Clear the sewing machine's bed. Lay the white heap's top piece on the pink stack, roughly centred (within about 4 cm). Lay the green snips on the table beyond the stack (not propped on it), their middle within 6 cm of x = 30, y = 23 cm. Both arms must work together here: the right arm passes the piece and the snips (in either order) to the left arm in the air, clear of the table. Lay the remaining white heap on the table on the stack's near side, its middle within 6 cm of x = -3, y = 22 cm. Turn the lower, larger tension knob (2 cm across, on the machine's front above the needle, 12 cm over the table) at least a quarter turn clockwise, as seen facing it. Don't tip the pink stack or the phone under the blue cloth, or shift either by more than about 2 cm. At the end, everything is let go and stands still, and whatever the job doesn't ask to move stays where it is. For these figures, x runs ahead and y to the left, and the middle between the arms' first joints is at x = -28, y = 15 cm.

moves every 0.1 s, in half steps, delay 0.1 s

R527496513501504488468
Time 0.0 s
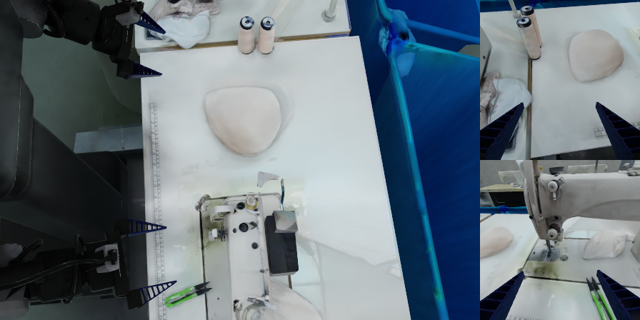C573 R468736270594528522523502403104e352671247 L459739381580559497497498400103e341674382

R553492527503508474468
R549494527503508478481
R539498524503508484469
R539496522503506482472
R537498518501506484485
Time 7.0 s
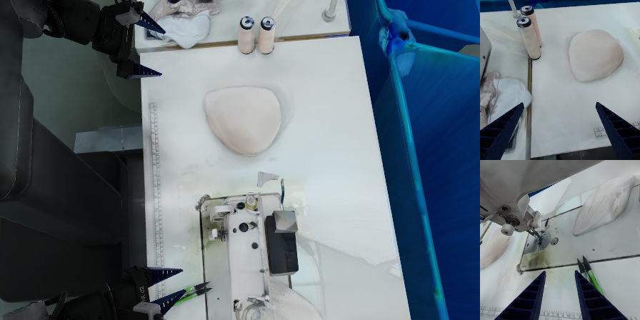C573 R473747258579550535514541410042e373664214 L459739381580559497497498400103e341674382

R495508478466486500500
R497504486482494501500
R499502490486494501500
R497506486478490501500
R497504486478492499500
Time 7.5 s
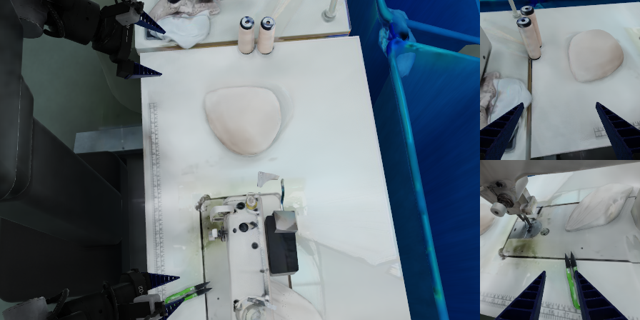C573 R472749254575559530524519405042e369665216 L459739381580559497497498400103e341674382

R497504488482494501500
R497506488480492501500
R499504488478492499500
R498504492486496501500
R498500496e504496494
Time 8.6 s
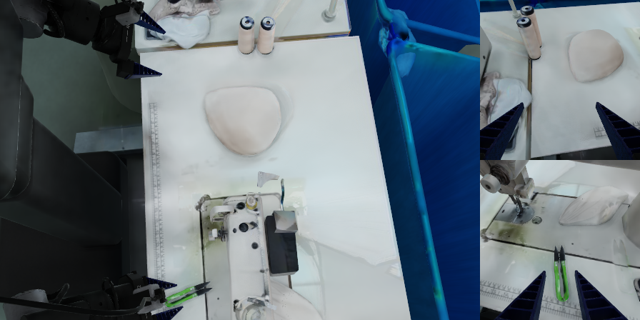C573 R471751251573564524532500405042e368666218 L459739381580559497497498400103e341674382

R506538498498490502500
R504520500500494500500
R502518498
R504520500500498500500
R506518502
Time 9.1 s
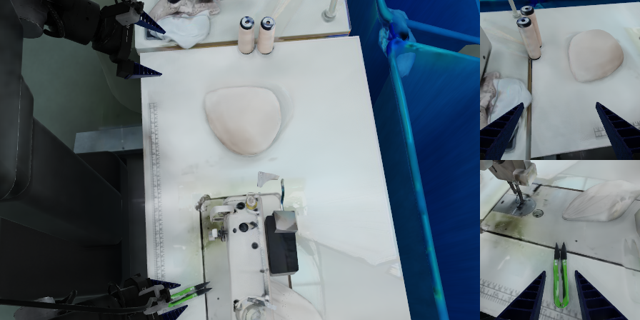C573 R472758251571564528537500407042e374668215 L459739381580559497497498400103e341674382

R504514500
R504512500
R502512502
R504512502
R504512502
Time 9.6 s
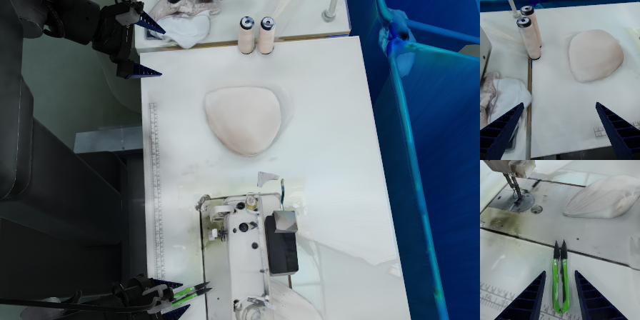C573 R473762252571565529538500407042e376670215 L459739381580559497497498400103e341674382

R502508500500498500460
R500502500500498500460
R502500498500500500472
R502500500500500500477
R500500500500500500477
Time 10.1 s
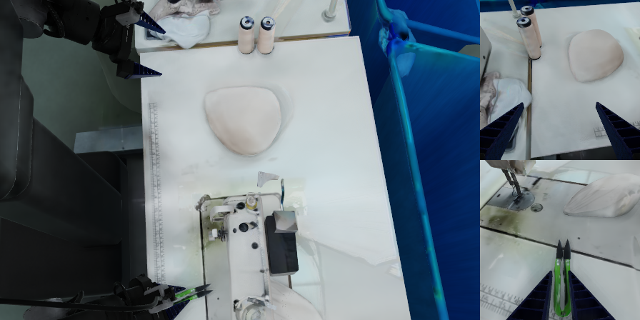C573 R473763252571564529538500408024e377670215 L459739381580559497497498400103e341674383

R500500500500500500477
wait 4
R494472508500494500490 L501494486500512500495
R487444515500490500490 L503490472500522500495
R485434515500488498490 L506486468500526498500
R487436523498482502490 L506486464500532498493
R486436531496476508490 L506482458500536498494
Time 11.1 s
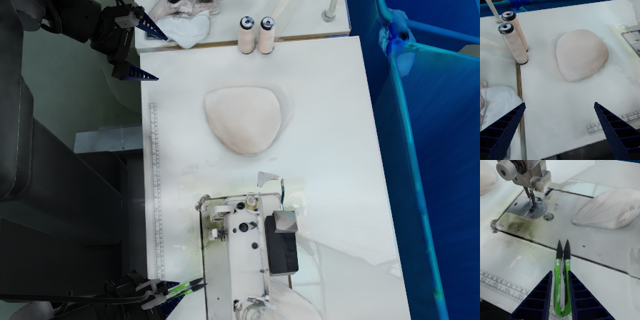C573 R471753255568565535546500411024e377662210 L459737376579559484482498402097e343672394

R495456522496484504490 L505486472500522498500
R495466524494482506490 L506486470500524498494
R492464532489474511490 L504484458500536500494
R498454544489468511490 L508480454502540498490
R496456546489466511490 L509480452500540496493
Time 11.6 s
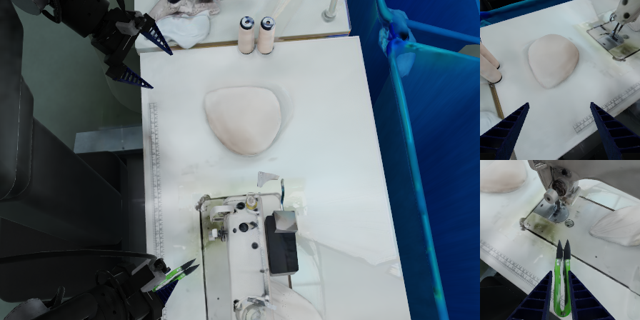C573 R468742262554573542563499422024e389650201 L460734366571559462454498411086e353668415

R496462546489466511490 L507480452500540498491
R498464546487468511490 L506484456502538498494
R497468554494468506490 L506482456500538498491
R499468562502466502490 L504482456500540498494
R497476564506466500490 L506482458502540498491
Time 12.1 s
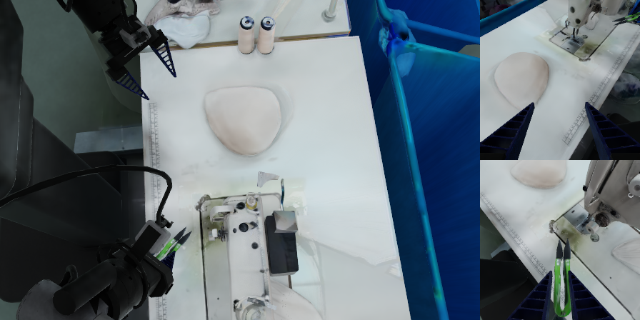C573 R467733275533580550583501444024e410641196 L461728353554558439426498433072e376661434

R500480568510466495490 L506484456500538498493
R500492540506482496490 L507490476500522498500
R502494542508482498490 L507492478502522498494
R499492562510472499490 L502488464500532498494
R504492544508482496490 L507488476500522498500
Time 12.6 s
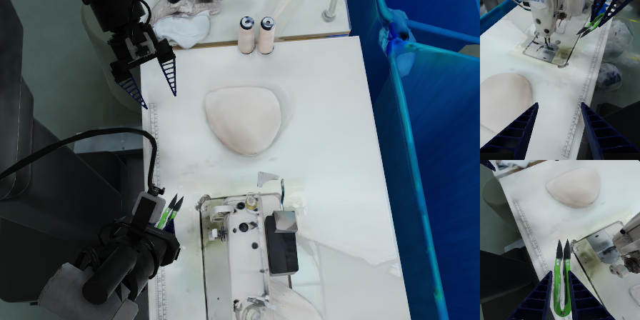C573 R465729289519576562594503467024e419644198 L461725344534557426410498457060e398654440

R502494546508482496490 L507492478502522498494
R497494562510474497490 L502490466502534500494
R500492546508482498490 L507488474500522498500
R502494540506482498490 L509490476500518498493
R500496546506478498490 L501490472500524500494
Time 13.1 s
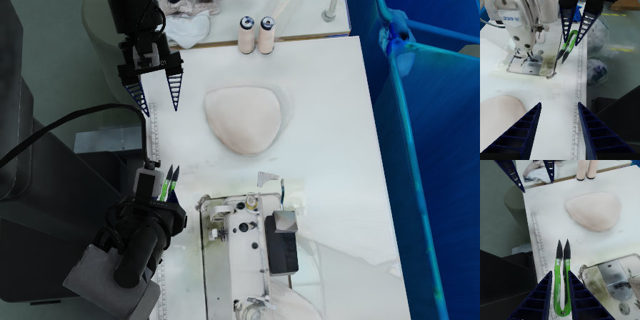C573 R465728302508571570599502486024e426653202 L462722337517557420402499478052e410655439

R500494546508482498490 L507488474500524498500
R501496526504490498490 L507494486500512498500
R501498520504492498490 L506498496
R501498524504490498490
R499498524504490500490
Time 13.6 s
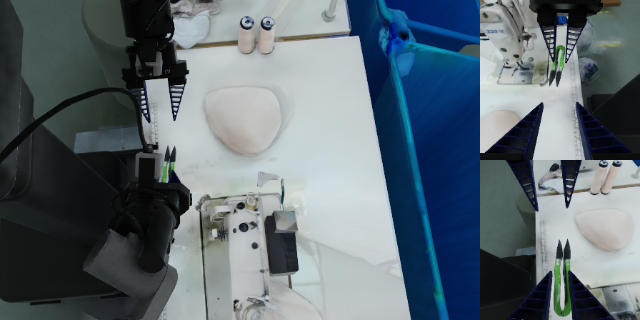C573 R465727311500567574600501499024e431659206 L463720333508557418400500491047e416658436

R499496520504490498490
R501498514502494498490 Le492514496
R501498512502496500490 Le490516495
R499498512502494500490
R499498514502494500490
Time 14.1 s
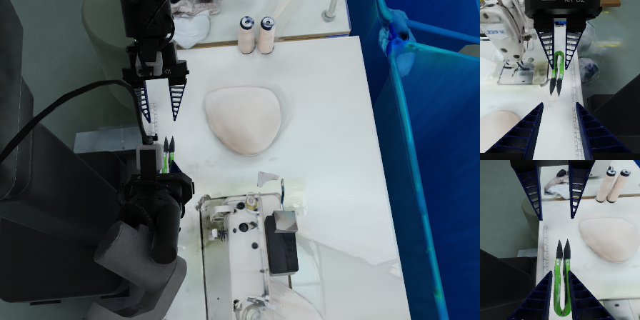C573 R464726315495565576600500506024e433662208 L463720333508557418400500491047e415660436

R499498514502494498490
R500500508
R500500504
hold
hold
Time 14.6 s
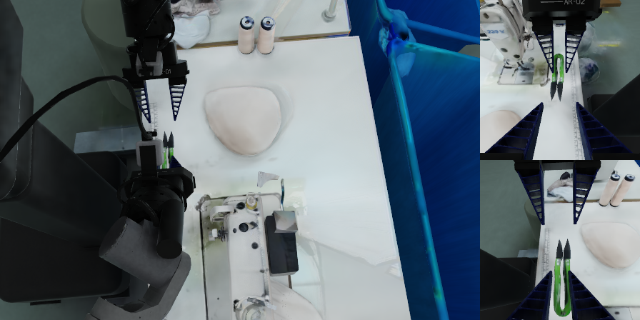C573 R464726317493564576600500509024e435663210 L463720333508557418400500491047e415660436

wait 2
L503510484
L505518474
L505516472
L505508484
L505506486
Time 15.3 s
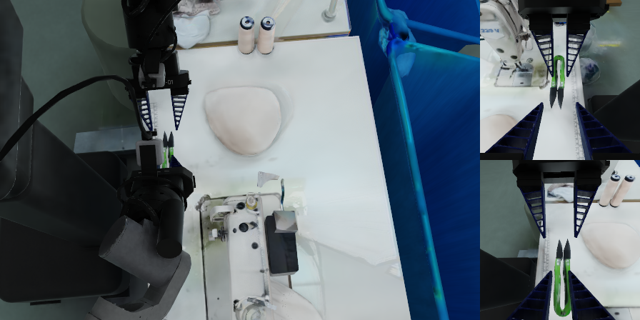C573 R464726317493564576600500509024e435663210 L464724329507557418400500491047e417664433

L505510486
L505508486
L505506488
L505506490
L503506490
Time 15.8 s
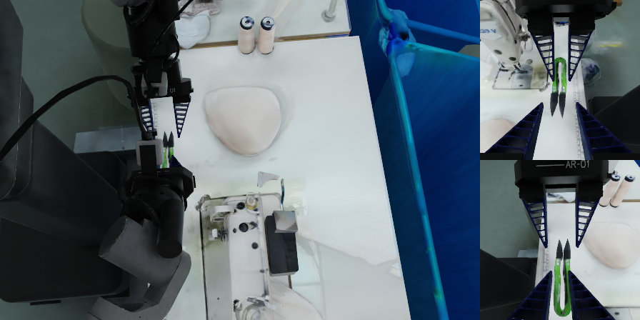C573 R464726317493564576600500509024e435663210 L464726325507557418400500491047e418667431

L503506490
L503504490
L502502494500500500460
L502500498500500500460
L502500500500500500468
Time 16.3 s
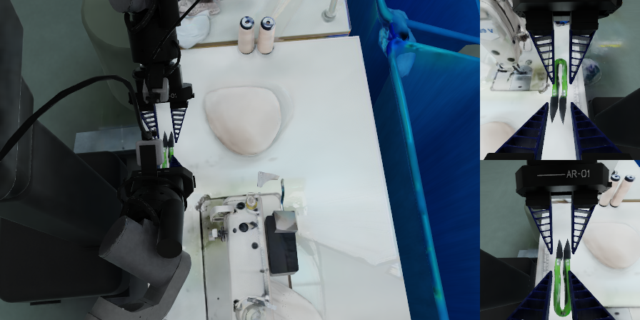C573 R464726317493564576600500509024e435663210 L465727324507557418400500491027e419668430

L500500500500500500480
L500500500500500500480
L500500500500500500480
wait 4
R500500500500500500523
R500500500500500500523
R500500500500500500519
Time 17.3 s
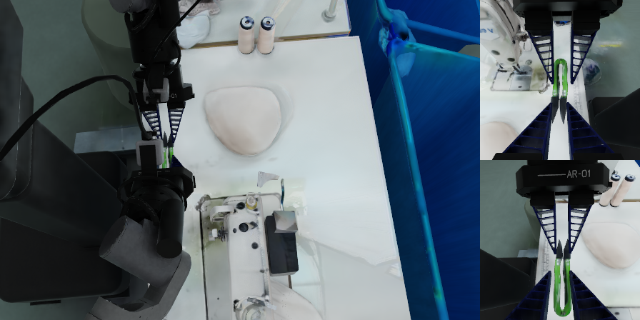C573 R464726317493564576600500509035e435663210 L465727324507557418400500491021e420668430

hold
hold
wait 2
R501490472500502500500
R501482442498504502500
R503484436498506500500
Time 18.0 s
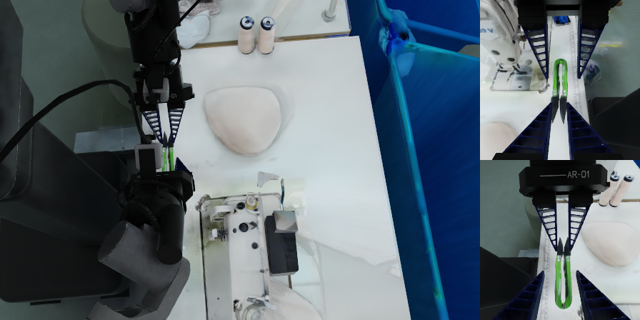C573 R464724313493564576600500509046e433661208 L465727324507557418400500491021e419668430

R503496446496518500500 L527506511500486500490
R503510450492528504500 L555514525500472500490
R498510468494520504500 L543514522500478500490
R500510468492520502500 L541514522500476500490
R502514458490528501500 L557518527500468500490
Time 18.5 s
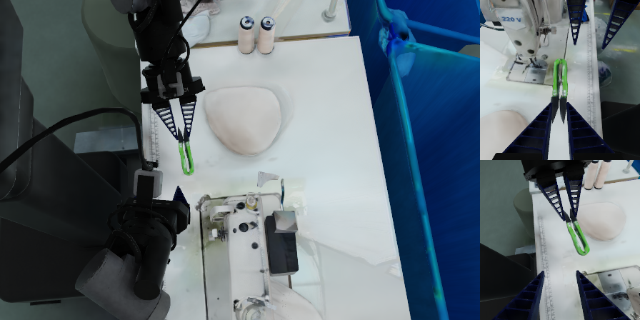C573 R466725301505568573600502491046e425651201 L474729327520557421403500475021e418669430

R498510468494520502500 L539514518500478500490
R498510468494520502500 L541514518500478500490
R504514456492530502500 L557516525500470500490
R498512468494520502500 L541512520500478500490
R498514470494520502500 L539512520500478500490
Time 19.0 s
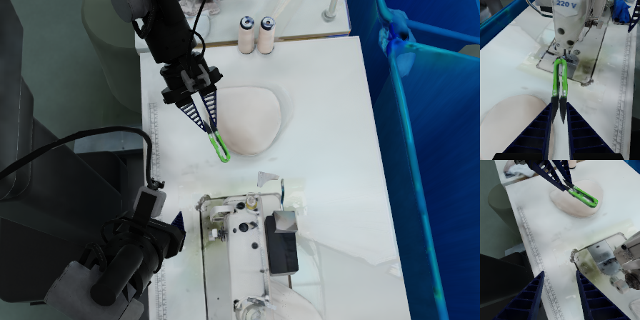C573 R467728291521573565595502468046e419645198 L487733334539557428412500452021e415673428

R506518460492528502500 L555518527500470500490
R499512472494520504500 L541516520500478500490
R503514474494520502500 L541516520500476502490
R510520464492528502500 L555518527500468502490
R503516472494522504500 L539514520498478500490
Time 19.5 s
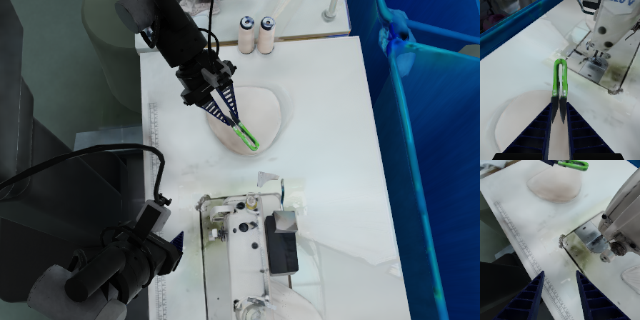C573 R468732282533578554586500448046e411647198 L500736339555557439426500433021e411681422

R507514476502522496500 L541514522500478500490
R514518471507528488500 L557518529500468500490
R505518474504520494500 L541514520498476502490
R507520474506520494500 L539516522500476502490
R520522471507528488500 L554518531502470500490
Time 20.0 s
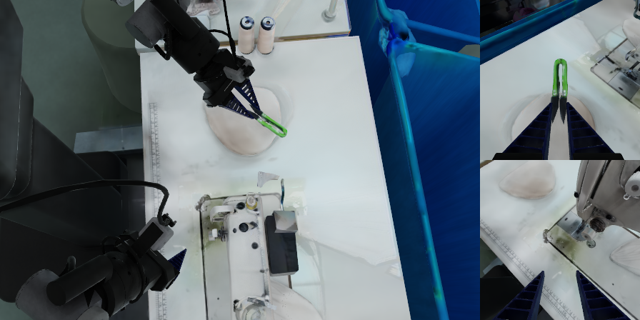C573 R471736276547574548573497432046e399654200 L512739345568557453443500418021e410690412

R507522474504522494500 L539516520500478502490
R511520477506522494500 L541516522500476502490
R522524471507528490500 L557516527500468500490
R511522477504522494500 L539514518498478500490
R513522477506524492500 L539518520498476502490
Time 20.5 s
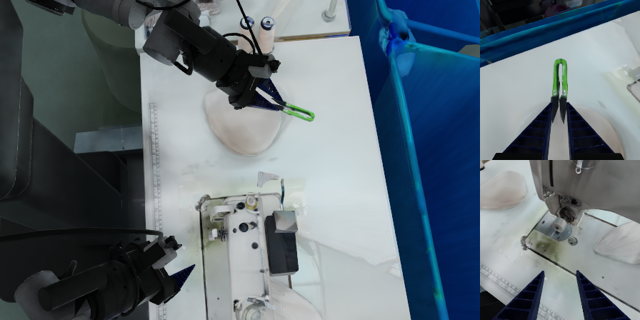C573 R475742270562568539556496417046e384664208 L524743351577557471464500407021e412696398

R524526471507530488500 L555524527500466502490
R511522477504520494500 L537518514500478500490
R513520477504520494500 L532532508500492502490
R522526469507530490500 L542548508500494502490e546486492
R511524479506522494500 L530534504e538486500
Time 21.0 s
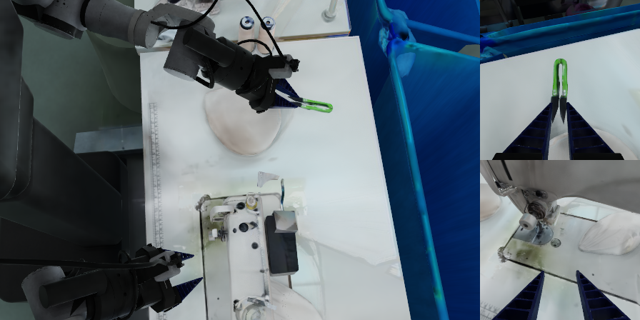C573 R481747264575560528537497407046e374674220 L535750356581557485482499402021e417698387

R513522479504522492500 L522542499
R525524475507528488500 L528556495
R515522483506522494500 L520546495
R527520485495518488500 L506530500
R545522486489520475500 L502526500
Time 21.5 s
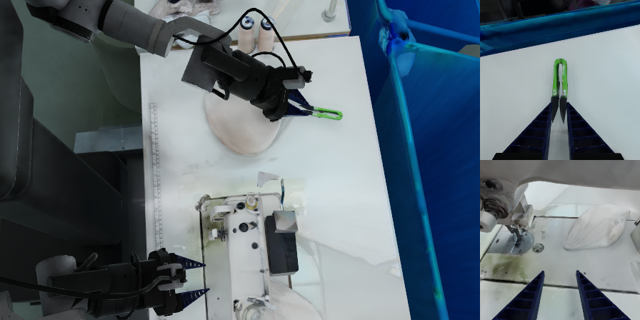C573 R486752260584552514517499401046e369683238 L542760355581557485482500402021e426695384

R548530493489524473500 L500518500500498500523e512494507
R526522491493514488500e516528579 L498506500500498500523e507494510
R504510496e507506514 L498500498502502500518e502498504
R498500492e500500494 Le500500500
Re500500496 Le500500500
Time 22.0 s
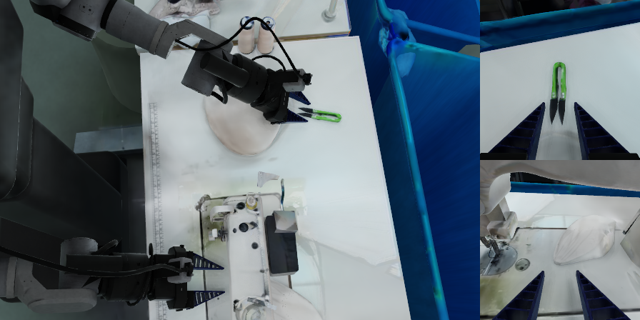C573 R493756258591541501505491401046e371691257 L542762355581557486483499401043e428694384

Re500500494 Le500500500
Re500500494 Le500500500
Re500500494 Le500500500
Re500500494 Le500500500
Re502500494 Le500500500
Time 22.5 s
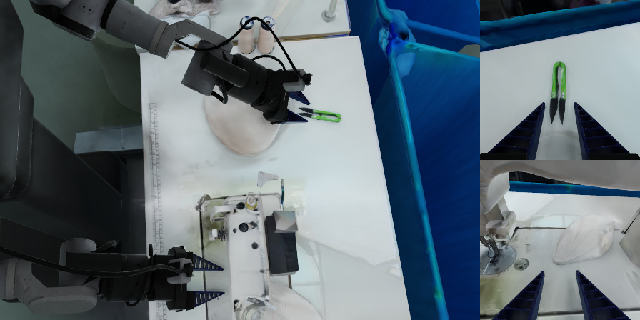C573 R493756258591541501505491401046e371691257 L542762355581557486483499401043e428694384

Re502500494 Le500500500
Re502500494 Le500500500
Re502500492 Le500500500
Re502500492 Le500500498
Re502500494 Le500500498
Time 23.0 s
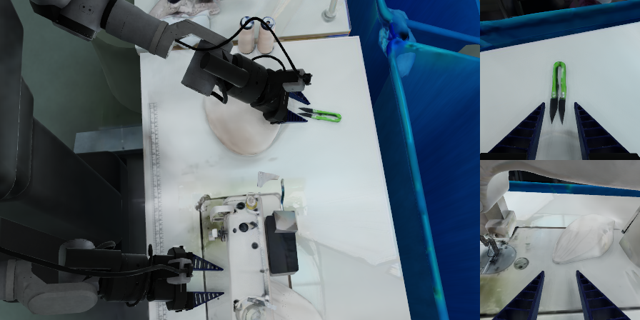C573 R493756258591541501505491401046e371691255 L542762355581557486483500401043e428694384

Re502500494 Le502500500
Re502500492 Le502500500
Re502500492 Le502500498
Re502500492 Le502500498
Re502500492 Le502500500
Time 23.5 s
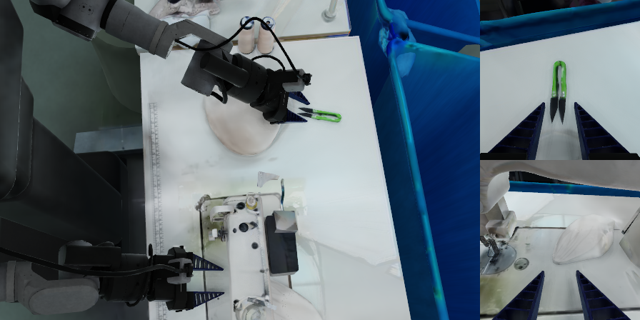C573 R493756258591541501505491401046e371691254 L542763356581557486483500401043e428694384

Re502500492 Le502500500
Re503500490 Le502500498
Re503500490 Le502500498
Re503500490 Le502500500
Re503500490 Le502500500
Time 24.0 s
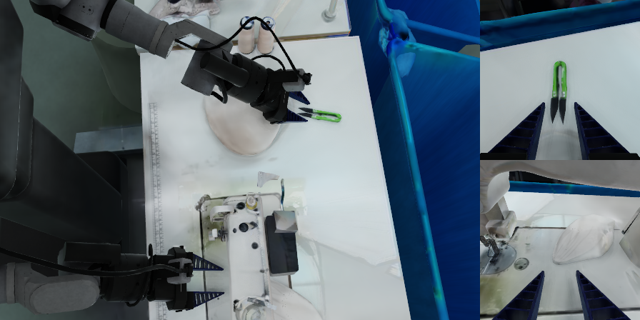C573 R493756258591541501505491401046e371691252 L542763355581557486483499401043e428694384

Re503500488 Le500500498
Re505500488 Le500500500
Re505500488 Le500500500
Re505500486 Le500500500
Re505500486 Le500500500
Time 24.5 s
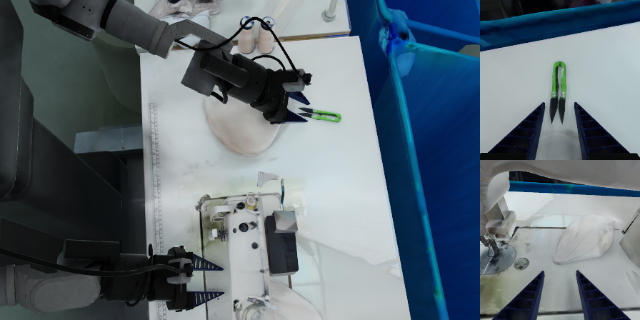C573 R493756258591541501505491401046e372690250 L542762355581557486483499401043e428694384

Re505498486 Le500500500
hold
hold
hold
hold
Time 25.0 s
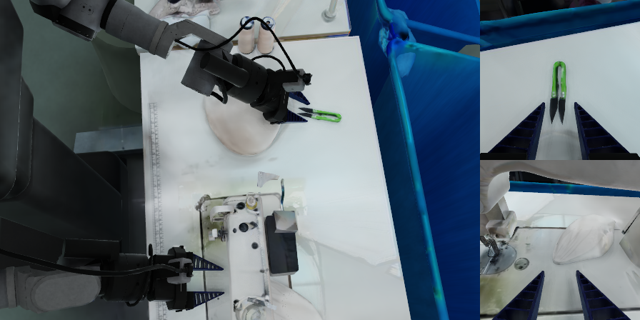C573 R493756258591541501505491401046e372690249 L542762355581557486483499401043e428694384

hold
hold
hold
hold
R526506499500494494500 L484476501
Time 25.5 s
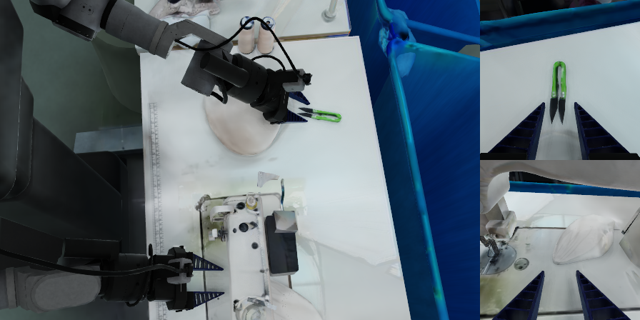C573 R493756258591541501505491401046e373691249 L542762355581557486483499401043e427694385

R552510499499486488500 L468450504
R548512493499488490500 L470450500
R545516490501490490500 L466454504
R550516493499488488500 L455452514
R544516492498490492500 L459458514e462500542
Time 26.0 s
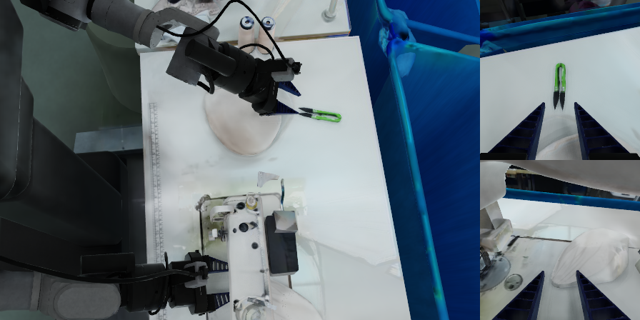C573 R504758259594531512516489402046e381696254 L534752357581558486484500401043e419696392

R526518493e536510498 L457464518500500496510
R512520497 L448468527500498494510
R506522498 L442474535498496496505
R504512498 L467482520
R502506498502502500460 L467484520500498498507
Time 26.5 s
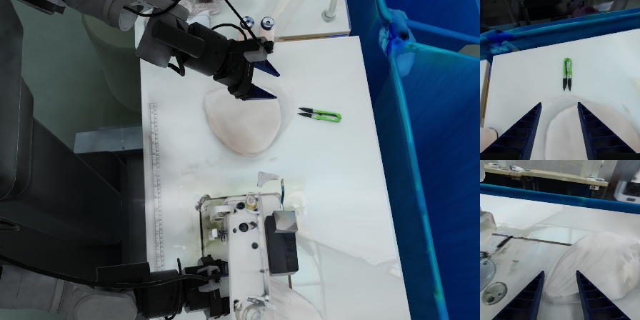C573 R510762258594529515519488403046e389699257 L522744364582555487485500401052e406697401

R498504498502500500460 L454476530500498496507
R496504500502500500468e499498482 L442474537
R498502498500500500474e499496480 L467484520
R496506502500500502474 L467484520498498498508
R496504500498500502474 L452476530498498496508
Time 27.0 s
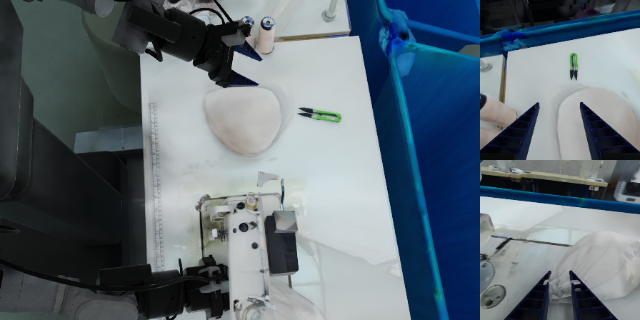C573 R511762258595528515519489402028e390699255 L512739370584554488486501401061e395694407

R498502498 L444474537498498496500
L469482520
L467482522500498498507
L452474530498496496507
L442474537
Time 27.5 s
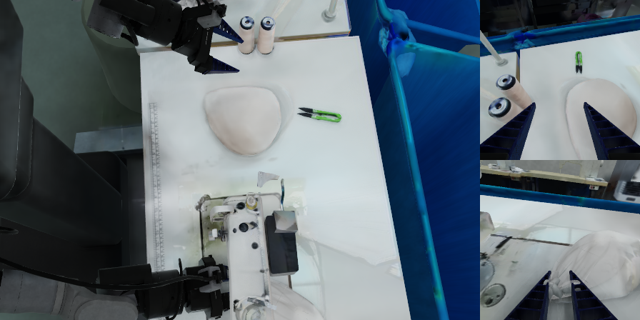C573 R510763258595529515519488403028e390699255 L501733377585551490488500401071e382690412

L467484520
Re501498486 L469484520500498498508
Re501498484 L454476530500498496508
L446476535500498496500
L467484522
